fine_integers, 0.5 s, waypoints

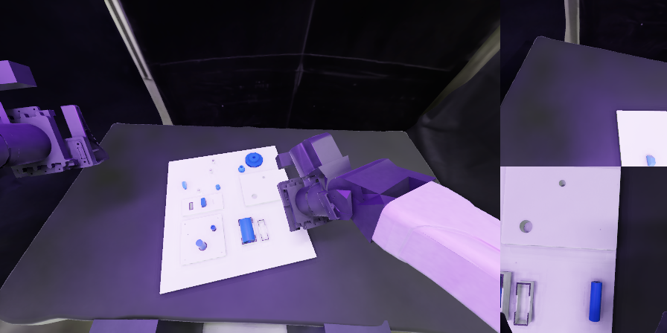R 260 -135 85, 35 11 -93, 27 -96 -1, 40. L 338 320 218, 73 15 -66, 21 -98 1, 73. Camera 121 -17 510, 57 0 -82, 1 -100 0
25967,-13471,8469,-30026,-4051,-5641,4033,33788,31954,21810,-27816,-3085,-12551,7299

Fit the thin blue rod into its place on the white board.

26117,-15005,8381,-30225,-3279,-6078,4074,33759,31931,21813,-27826,-3102,-12542,7299
